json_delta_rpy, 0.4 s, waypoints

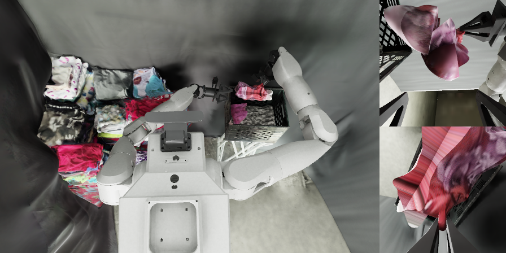R 609 -501 534, -2 3 -100, 91 41 0, 9. L 575 -301 477, -14 -99 -5, -10 -3 99, 89. Camera -185 -30 1525, 47 -2 -88, -4 -100 0

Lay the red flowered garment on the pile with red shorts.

{"right": {"position": {"x": -0.8, "y": -0.7, "z": -0.7}, "rotation": {"roll": -0.2, "pitch": 0.3, "yaw": 0.0}, "grip": 0.00}, "left": {"position": {"x": 2.9, "y": 1.2, "z": 2.3}, "rotation": {"roll": -0.1, "pitch": -0.1, "yaw": 0.7}, "grip": 1.00}}
